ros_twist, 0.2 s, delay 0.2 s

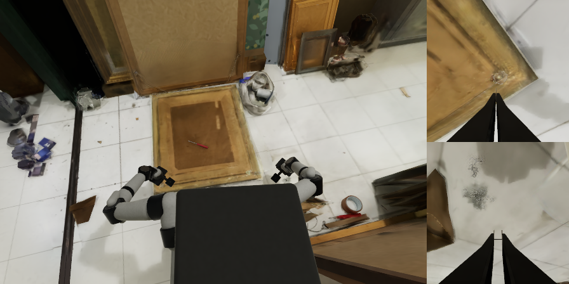R 407 -434 114, 19 -21 -96, 75 66 0, 10. L 383 328 104, 0 0 -100, -84 55 0, 1. Camera -147 19 1417, 51 -2 -86, -5 -100 -1

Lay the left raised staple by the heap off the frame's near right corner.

right_twist: {linear: {x: 0.000, y: 0.000, z: 0.000}, angular: {x: 0.00, y: 0.00, z: 0.00}}
right_gripper: {position: 0.007}
left_twist: {linear: {x: 0.092, y: -0.344, z: -0.088}, angular: {x: -0.34, y: -0.37, z: -0.35}}
left_gripper: {position: 0.000}
